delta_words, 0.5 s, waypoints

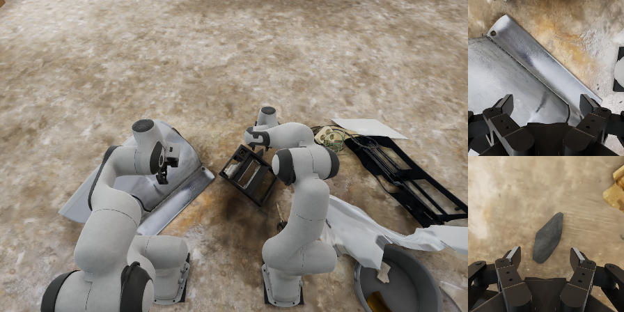R 177 1177 798, -1 100 0, 100 1 -6, 64. L -271 932 500, 2 100 1, 1 1 -100, 85. Camera 1246, 2 84 54, 100 -2 0

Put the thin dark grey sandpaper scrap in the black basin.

R right 3 down 54 away 2 tipaway 0 close 5
